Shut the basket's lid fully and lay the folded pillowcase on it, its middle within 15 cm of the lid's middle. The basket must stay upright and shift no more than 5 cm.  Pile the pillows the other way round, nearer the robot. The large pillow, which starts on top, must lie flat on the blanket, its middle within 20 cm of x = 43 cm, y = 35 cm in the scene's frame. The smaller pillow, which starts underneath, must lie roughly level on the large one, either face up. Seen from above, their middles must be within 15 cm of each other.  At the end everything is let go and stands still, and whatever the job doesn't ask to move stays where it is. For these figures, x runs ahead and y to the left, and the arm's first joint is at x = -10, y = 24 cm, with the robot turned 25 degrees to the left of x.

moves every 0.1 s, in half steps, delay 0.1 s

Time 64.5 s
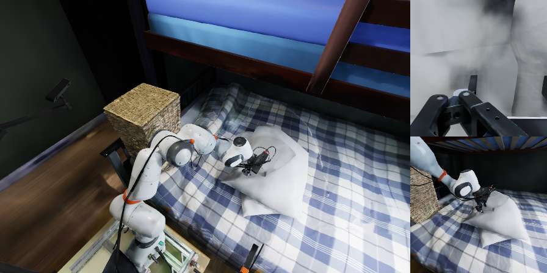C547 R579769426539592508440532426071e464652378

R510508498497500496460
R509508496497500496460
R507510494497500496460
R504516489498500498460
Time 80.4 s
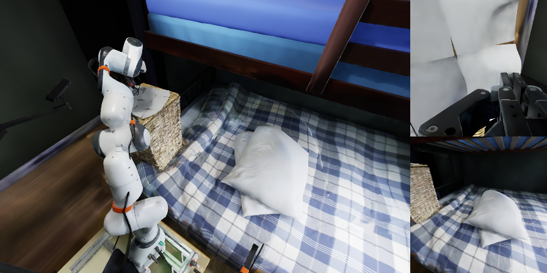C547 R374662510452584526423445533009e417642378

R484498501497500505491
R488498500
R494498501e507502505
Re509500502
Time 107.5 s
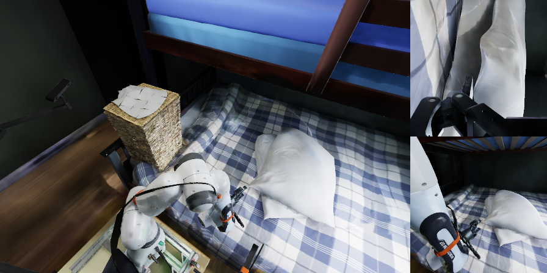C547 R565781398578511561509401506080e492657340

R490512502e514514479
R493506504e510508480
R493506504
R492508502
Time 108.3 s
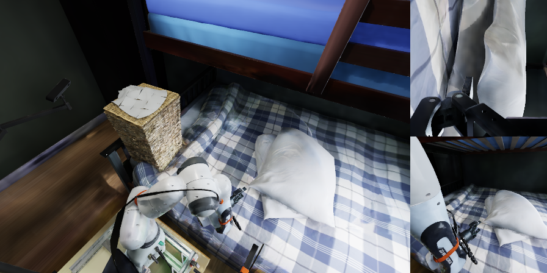C547 R564783398580510559509401505080e494659337

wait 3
R522500520
R547500537
R561502549
R578506560e522534499
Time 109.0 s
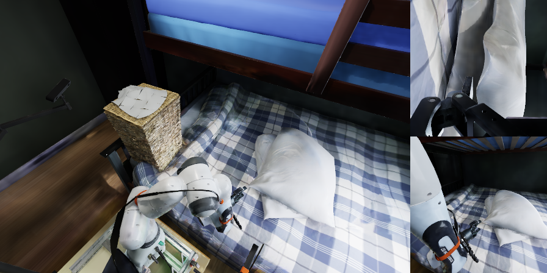C547 R566782400580510559508401506080e494660337

R582512563e528544496
R575518556
R570522545
R563524536
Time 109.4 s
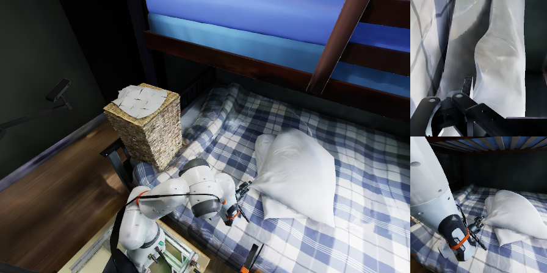C547 R576781408579510561508400506080e496662337

R556524531e528548488
R544522526e527542480
R537520523
R534520517
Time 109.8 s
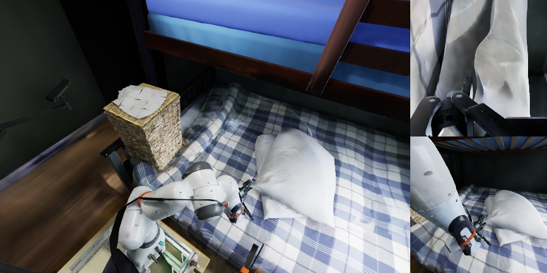C547 R582782412579510560508400506080e499666336

R530520518
R527518521e519536482
R525516521e519536476
R524516519
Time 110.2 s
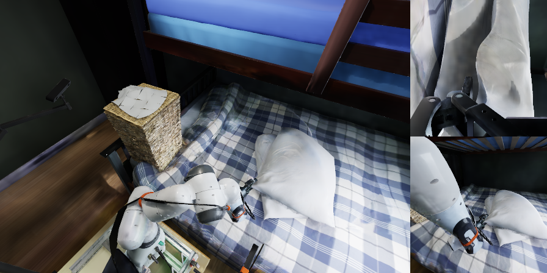C547 R585783414580510560508400506080e500669334

R523516514
R517518513
R511516512e512524491
R507514513e511522492
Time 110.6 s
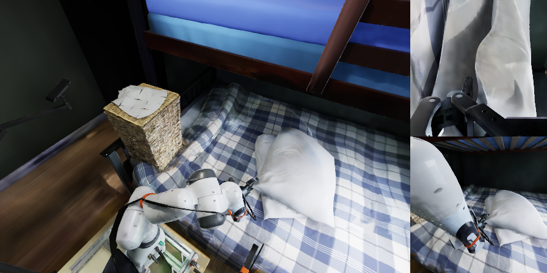C547 R587783415580510559508400505080e502671331

R504514511
R506514507
R504514509
R504512509
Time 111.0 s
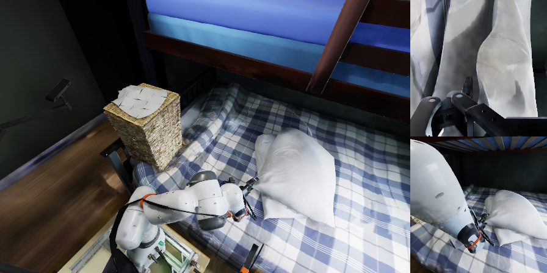C547 R588784415580510559508401506080e502673330

R504508507
R501504504
hold
hold
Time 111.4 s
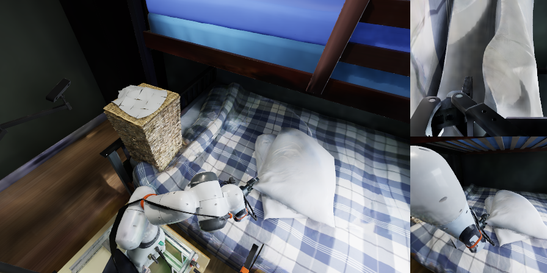C547 R588785416580510559509401505080e503674330

hold
hold
R498498500500500500460
R498498500500500500460
R498498500500500500460
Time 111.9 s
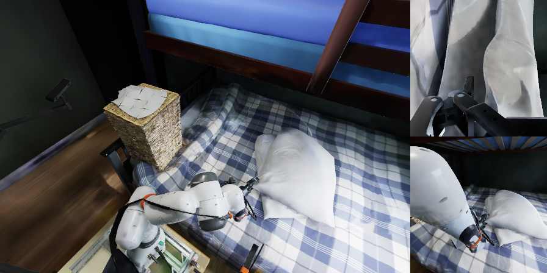C547 R588785416580510559509401505074e503674330

R498498500500500500460
R498498500500500500460
R500496500500500498460
R500496500500500498460
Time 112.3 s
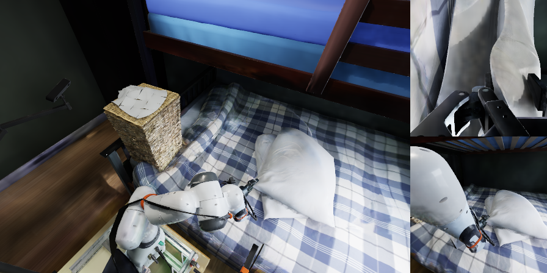C547 R588785416580511559509401506037e503674330

R500496500500500498469
R500496500502500498478
R500496500502500500485
R500498500502500500488
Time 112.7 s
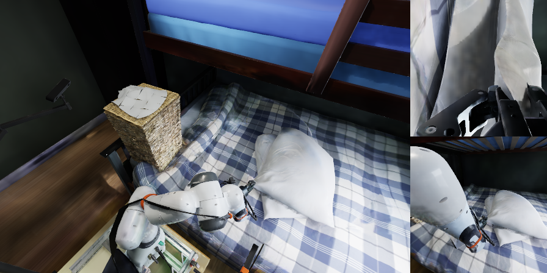C547 R588785416580511559509401506013e503674330

R500498500500500500488
R500498500500500500489
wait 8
R498482500503500495490
R498462500504500491490
R498444498507500486490
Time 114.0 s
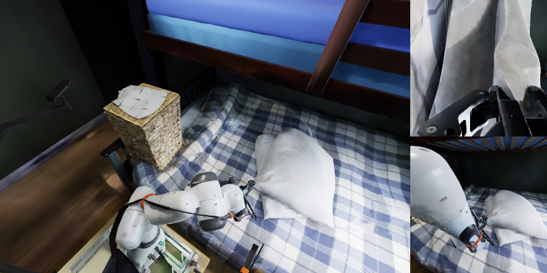C547 R588784416580509559508400505011e503674330

R497430496509498482490e491480467
R494416493508496480490e489478457
R494404489509494476490
R491388486510494469490
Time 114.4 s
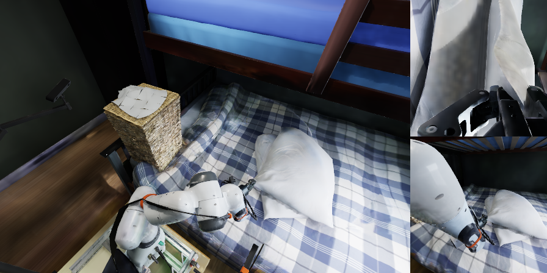C547 R588780416580505560504400503011e502672329

R491374486509492463490
R491360486510492459490
R491350488510492457487
R496368491511494463485e478464462
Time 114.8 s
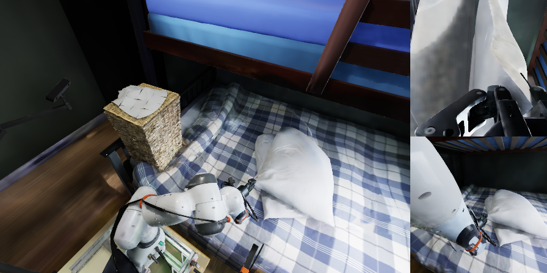C547 R587772414578498563497400502016e500669325

R499388494510496467483e483474467
R501408496509498474483
R503422495507500476483
R505428497508502478490
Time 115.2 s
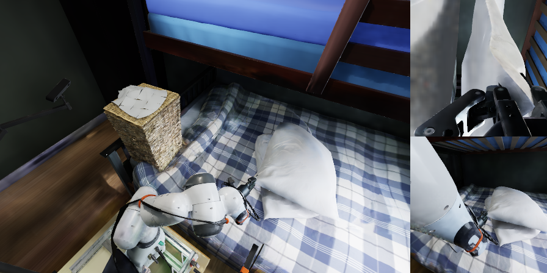C547 R586766413575494565491400501017e499666323

R505428497508502478490
R507432496508502478490
R507446496507502482490
R505466497504502489490
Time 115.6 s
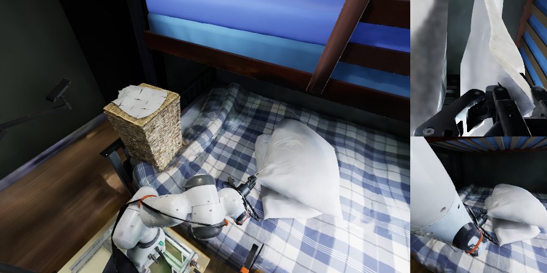C547 R586760413575487565485401498018e498666321

R504486499
hold
R498506502
R500508502
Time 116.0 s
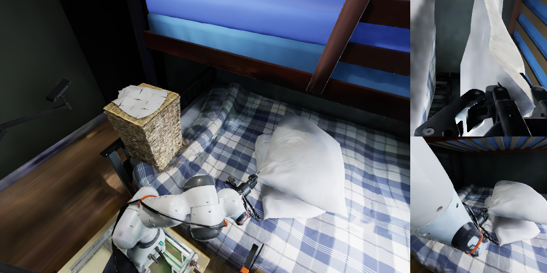C547 R586756413575484564481402497018e498665320

R502506502
R504504501
R504504501
R504504501
R504504501
R504504501
R504504501
R491506475500490500490
R479506449500478500490
R467506429500470502490
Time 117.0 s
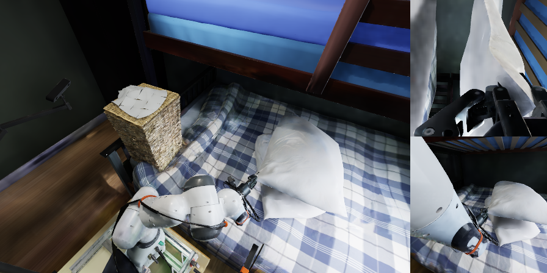C547 R585757412574484566481402498018e497665320

R461500410503466504490
R455496403503464504490
R452490406503464504490
R446488409503464504490
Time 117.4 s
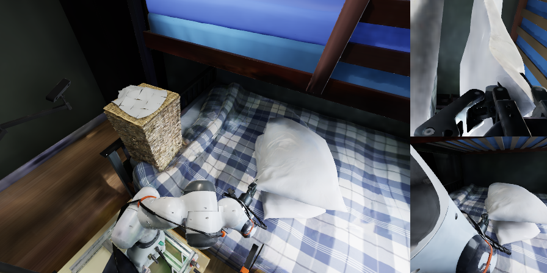C547 R581760400561485578481402496018e496664314

R445486411505464505490
R448486415505466505490
R449488412507466505490
R454488407507466505490
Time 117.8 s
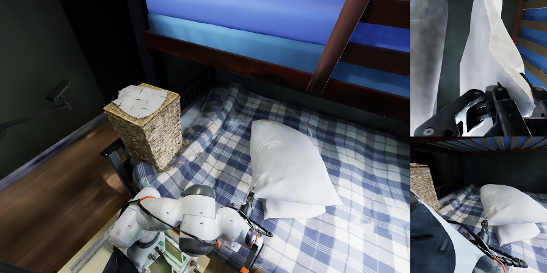C547 R573760388545487588482402494018e493662309

R463488408507468505490
R466488405507468505490
R470488404507468505490
R470490406509470506490
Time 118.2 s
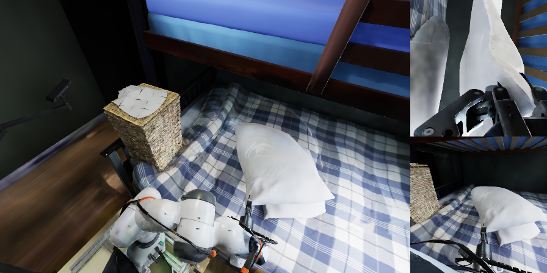C547 R565761376527489595484402493019e492662304

R470492406511468506490
R472496404511468506490
R474500405511470506490e517552462
R476502403514470507490
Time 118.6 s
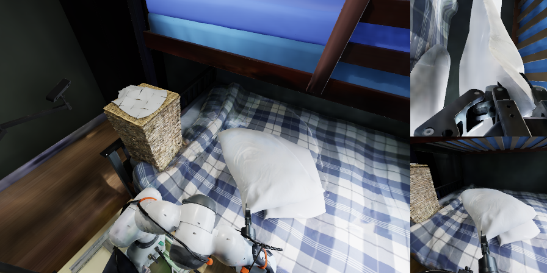C547 R558760363509491599486401492019e491663300

R475502401514470507490
R476502405514472507490
R476502405514470507490
R476502403514470507490
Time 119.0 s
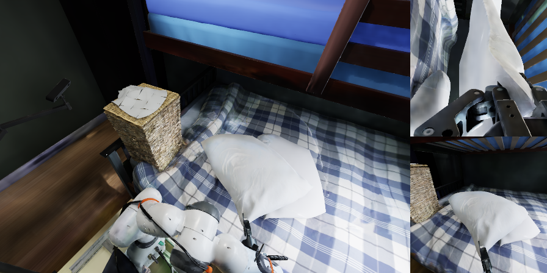C547 R552761351491492599488401491019e493669297

R478502404514472507490
R478502402514472507490
R477502401512470508490
R476502405512472508490
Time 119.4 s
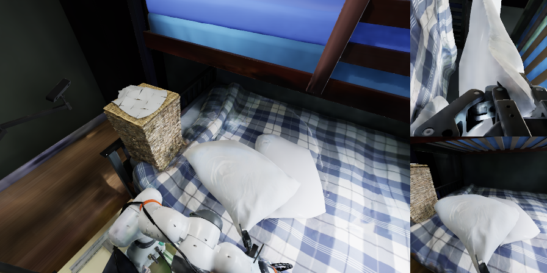C547 R545762337473492596491401489019e494675293

R476502403512470508490
R474504405512470508490
R475506409514472509490
R476518411510472508490
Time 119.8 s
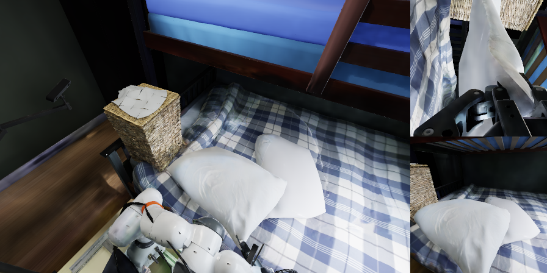C547 R539762324456493589494401489019e496684290

R476528413508474509490
R485526436507482507490
R490542451505488505490
R492556463502490502490
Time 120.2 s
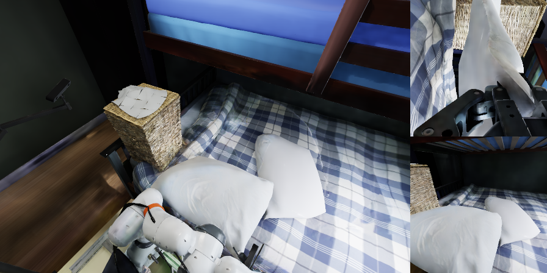C547 R535765312443495582497400491019e497693288

R495574475496494501490
R497584484494498499490
R499568496498500498490
R500570502491502496490
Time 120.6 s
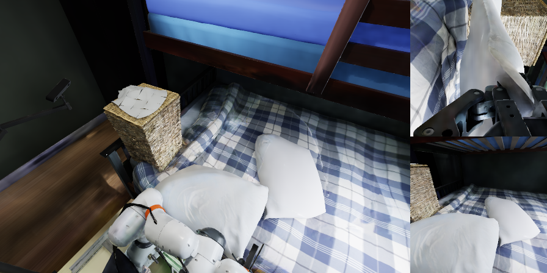C547 R534773308439499579497400496019e498700287

R501574504487500495490
R503576505485500495490
R502566508487500497484
R500562508489502496485
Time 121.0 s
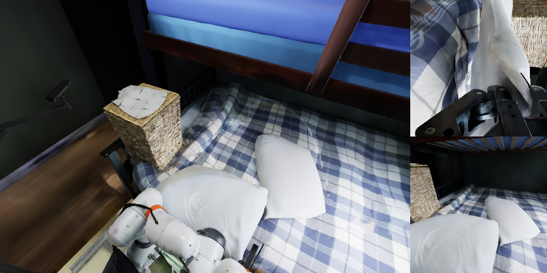C547 R534779307439504579495400502015e498702288

R500558508489502496487
R498556509489502496487
R496554509489502496488
R496554509489502496490
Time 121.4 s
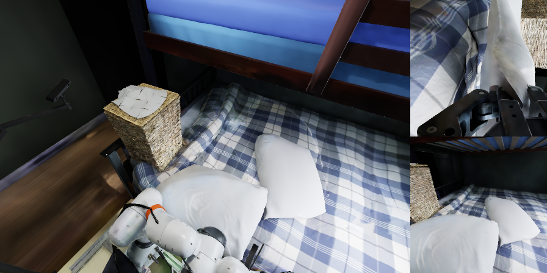C547 R534783307438509578493400506011e499703289

R496556509487504497490
R496556509487504499490
R496550511487504499490
R496546511489504498490
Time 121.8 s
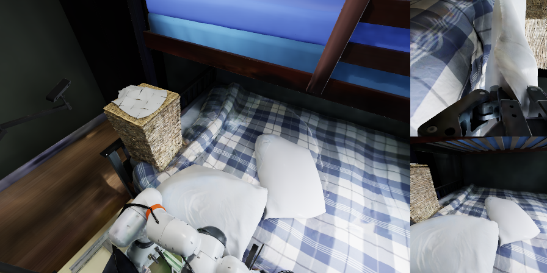C547 R534785307438511578492401508011e499703289

R498544511489504498490
R498542511489504498490
R498540509489504498490
R498540509489504498490
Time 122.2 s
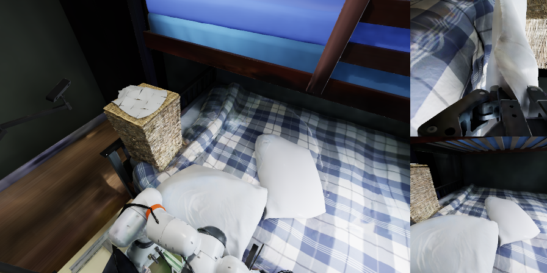C547 R534786307438511578492401508011e499703289

R500536508491502498490
R504530507491502498490
R507524505493502497490
R509518502493502497490
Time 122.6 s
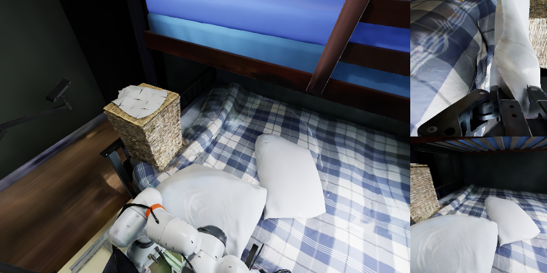C547 R533789308438512578492401510011e499702290

R508512500
R508510500
R508508498
R508506498
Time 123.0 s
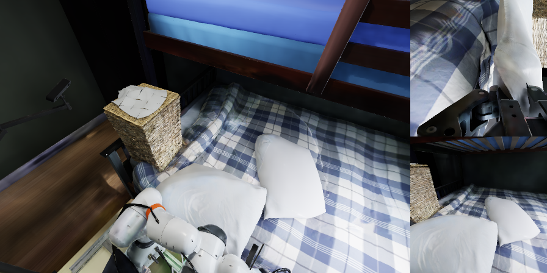C547 R533790308438514578492401511012e499702290

R506504499
R506504499
R506502499
R505502497
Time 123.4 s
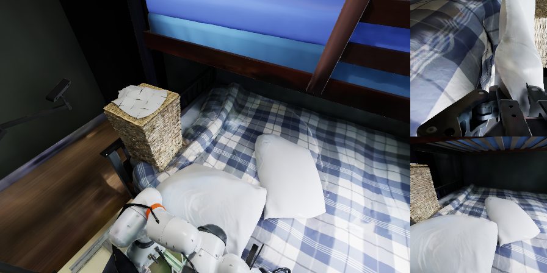C547 R533791308439515577491401512012e500702290

R504502497
R504500497
R504500497
R504500497
R504500497
R504500497
R504500497
R504500497
R504502497496502499540
R504506497493502495540
R504508497490502492540
R496498501490500492535
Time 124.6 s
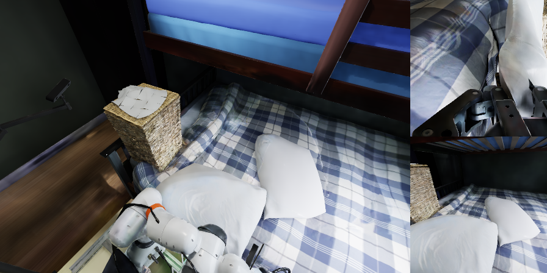C547 R535794308440520578489402517025e500701291

R485488505492496491527
R480484510494494491518
R474482514496492491510
R469486517498492492500
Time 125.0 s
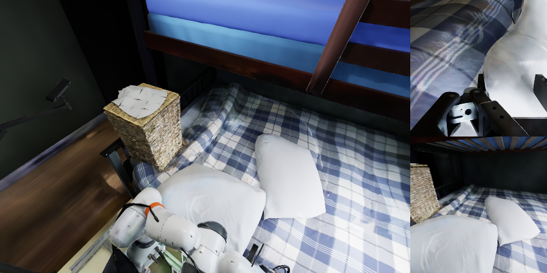C547 R538798306444532576484405528056e500696292

R465490517498490490500
R464496516498490488500
R464496516498488490500
R463488518503488493500
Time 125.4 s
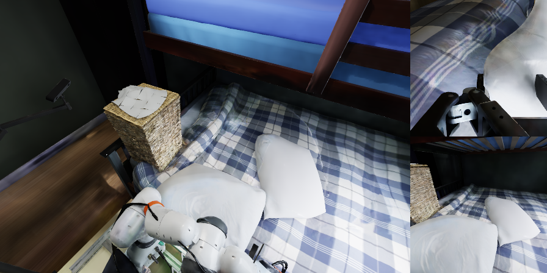C547 R538800306446541574479409535057e500690294

R463484520508488498500
R464480522510488500500
R464480522513488501500
R464480522513488501500
